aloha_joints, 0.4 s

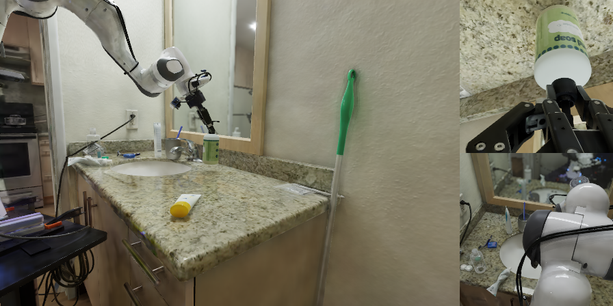R joints -33 17 0 -111 -26 153 41, 598 -402 180, 27 -40 -87, 81 59 -2, 27. Camera -269 -847 228, 91 38 -15, 39 -92 3
[-0.571, 0.302, 0.006, -1.933, -0.455, 2.668, 0.709, 0.31]

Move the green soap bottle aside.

[-0.661, 0.389, 0.119, -1.866, -0.336, 2.762, 0.421, 0.00]
